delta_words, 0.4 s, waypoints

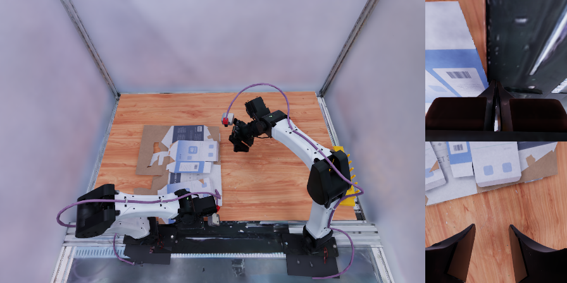R 83 811 498, -64 76 14, 23 1 97, 52. L -138 937 204, -1 100 1, 6 1 -100, 0. Camera 953, -2 85 53, 100 2 0

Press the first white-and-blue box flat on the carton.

R tipaway 0 open 1 L left 4 away 2 cw 1 tipleft 1
